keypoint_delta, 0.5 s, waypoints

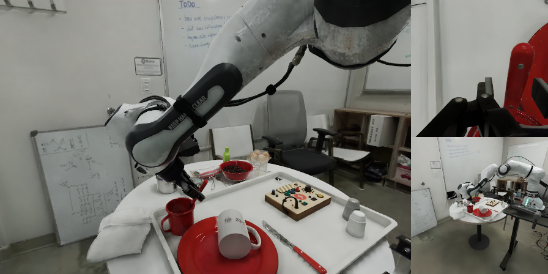R -32 331 558, 55 78 29, 36 9 -93, 41. Camera 445, -1 26 97, 100 3 0

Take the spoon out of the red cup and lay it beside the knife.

R500501499508508463479501538
